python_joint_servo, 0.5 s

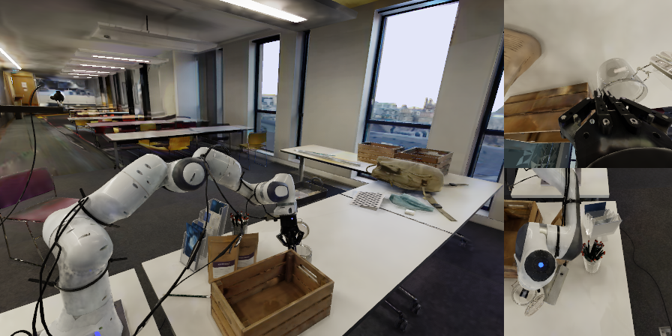R joints 15 58 -22 -66 -5 113 111, 726 -78 84, -15 -40 -90, 95 -30 -2, 9. Camera 35 -720 720, 57 78 -27, 81 -58 2
arm.servo_j([0.260, 1.012, -0.383, -1.155, -0.090, 1.972, 1.945])
arm.gripper.move(0.009)

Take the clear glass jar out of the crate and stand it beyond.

arm.servo_j([0.264, 0.998, -0.386, -1.152, -0.096, 1.946, 1.940])
arm.gripper.move(0.051)
